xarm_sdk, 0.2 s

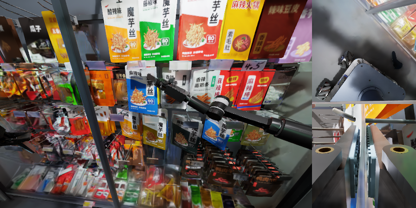R 615 23 440, 44 80 41, 90 -43 -12, 5. L 344 490 197, 29 -1 -96, 60 -78 19, 84. Base. Camera 93 -1 502, 93 0 -38, -1 -100 -1
right.set_servo_cartesian([615.3, 23.1, 440.2, -16.0, -64.4, -101.0])
right.set_gripper_position(53)
left.set_servo_cartesian([343.6, 490.4, 196.7, 168.7, -12.7, 40.2])
left.set_gripper_position(850)
base.move(0.0, 0.0, 0.0)

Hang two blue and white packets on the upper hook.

right.set_servo_cartesian([632.3, 20.7, 437.8, -6.7, -65.0, -111.6])
right.set_gripper_position(34)
left.set_servo_cartesian([343.5, 490.6, 197.0, 168.6, -12.7, 40.3])
